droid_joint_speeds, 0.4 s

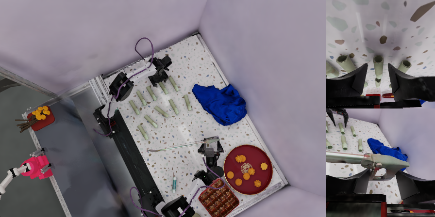R joints 5 105 55 41 -53 -30, 462 -139 168, 52 85 -9, 81 -45 38, 71. L joints 8 127 99 -62 -1 -81, 416 331 23, -1 0 -100, 100 -1 -1, 58. Camera 219 -13 1434, 9 13 -99, 84 -54 0

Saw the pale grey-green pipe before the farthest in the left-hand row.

[0.00, 0.00, 0.00, 0.00, 0.00, 0.00, 0.66, 0.00, 0.00, -0.01, 0.01, 0.00, 0.00, 0.35]
